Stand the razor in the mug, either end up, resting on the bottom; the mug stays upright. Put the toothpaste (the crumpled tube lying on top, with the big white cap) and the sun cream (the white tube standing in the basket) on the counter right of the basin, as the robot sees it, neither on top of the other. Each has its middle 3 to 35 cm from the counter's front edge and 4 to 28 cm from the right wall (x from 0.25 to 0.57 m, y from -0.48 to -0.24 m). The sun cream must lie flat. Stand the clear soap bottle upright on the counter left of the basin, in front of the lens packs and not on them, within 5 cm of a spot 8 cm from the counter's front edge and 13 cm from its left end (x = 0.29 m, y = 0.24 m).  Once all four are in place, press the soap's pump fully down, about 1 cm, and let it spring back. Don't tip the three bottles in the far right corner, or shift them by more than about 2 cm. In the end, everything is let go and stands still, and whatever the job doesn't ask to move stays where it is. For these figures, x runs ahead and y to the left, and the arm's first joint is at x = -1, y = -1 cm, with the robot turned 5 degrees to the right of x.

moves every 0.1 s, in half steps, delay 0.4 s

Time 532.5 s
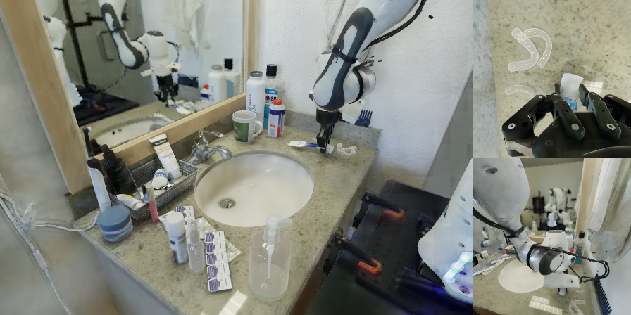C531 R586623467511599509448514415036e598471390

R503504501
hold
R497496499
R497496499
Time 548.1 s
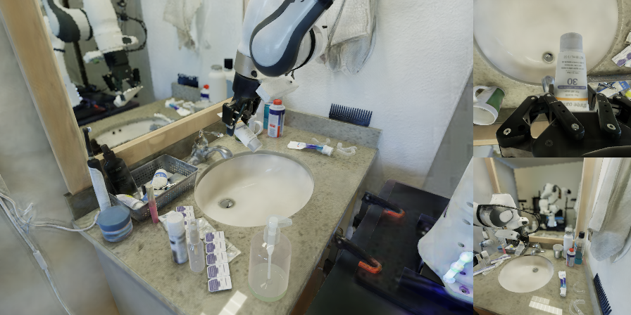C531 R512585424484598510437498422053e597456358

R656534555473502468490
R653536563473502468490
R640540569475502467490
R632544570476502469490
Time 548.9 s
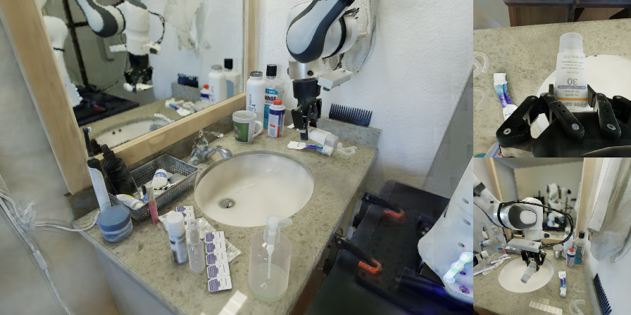C531 R568595435520596482435499424053e602458366

R537590545491500489490
R523588544495500493490
R510582544
R505576543
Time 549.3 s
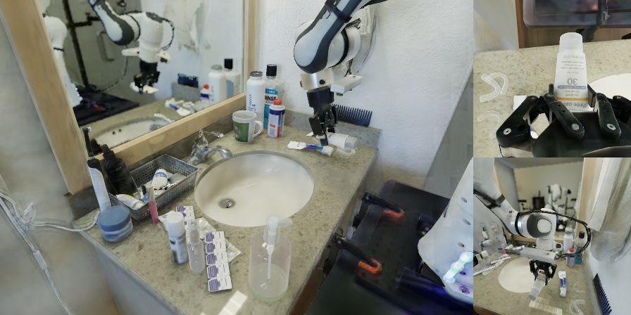C531 R581603439528593475434500425053e600462375

R502568540
R499560539
R499552538
R499546538
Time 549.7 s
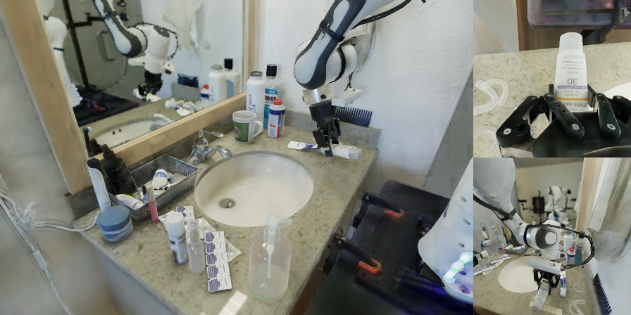C531 R585614440531591472434499425053e597467383

R498538536
R500534535
R499530533
R499526533
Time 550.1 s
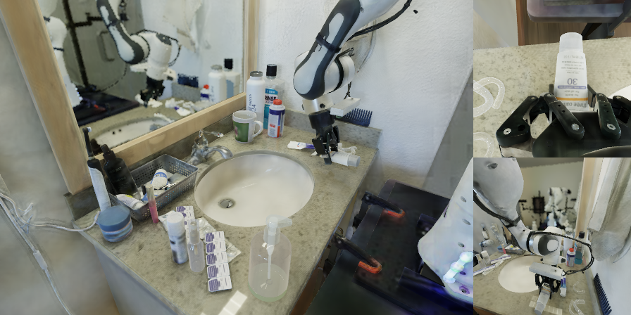C531 R585621441531591471434499425053e595470387

R496522532
R496520532
R496518532503500501525
R496518532503500501525
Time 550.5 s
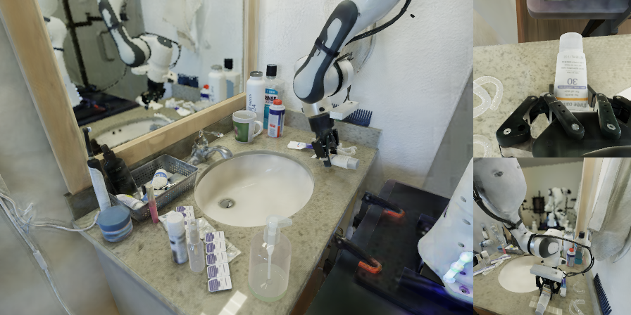C531 R586622441531591471434499425053e594472388

R497518529503500501525
R498518525502500499517
R498516516502500499507
R499510509
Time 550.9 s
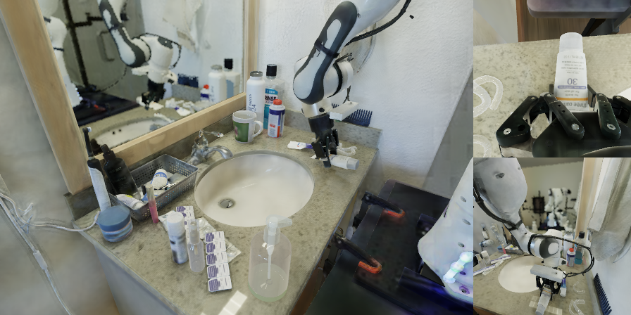C531 R585623442531591472434499425061e594472389

R499504503
hold
R499494498
R499494498
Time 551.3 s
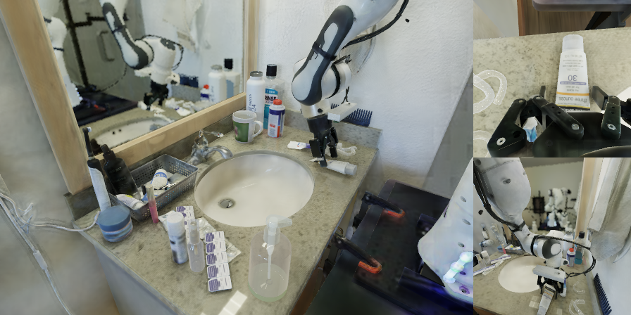C531 R585625445531591472434500425078e593474391

R501494497
R500494496
R500494496
R500494496
R500494496
R500494496
R500496496
R500496496
R502498495
R502498495
R502500495
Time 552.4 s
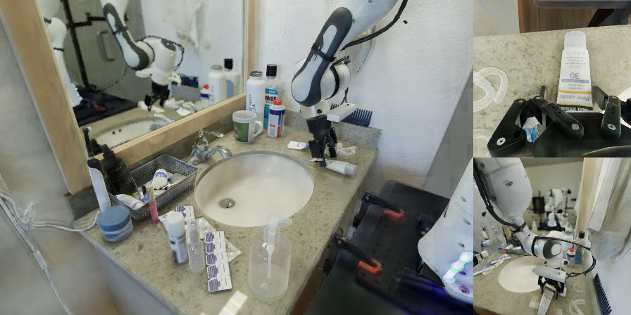C531 R585625446531591473435500424078e593475391

hold
hold
hold
hold
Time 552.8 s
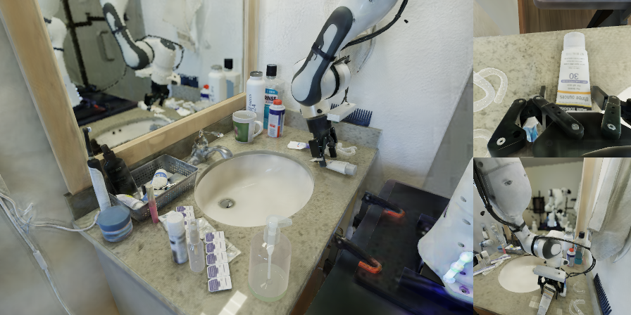C531 R585625445531591473435500424078e593474391

hold
R494486507
R489472511
R474434520
R459398526
R420380512496492506460
R385378495497484512460
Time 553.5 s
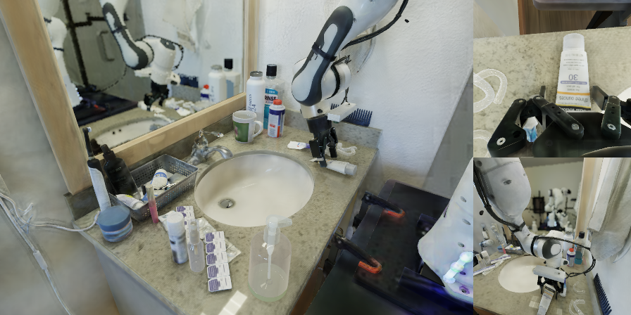C531 R585623446531591473435500424078e594473389

R351404461494474522460
R336432437489464526461
R334454425488460529472
R337466419488458529482
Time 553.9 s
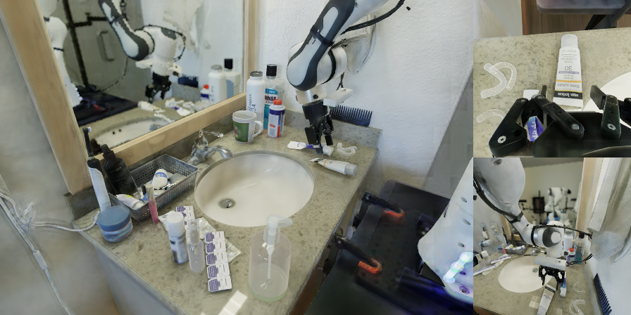C531 R577609449531592476437501422064e594469384

R342470419489456531492
R341470422490456533500
R337468428491456534500
R334466431491456536500
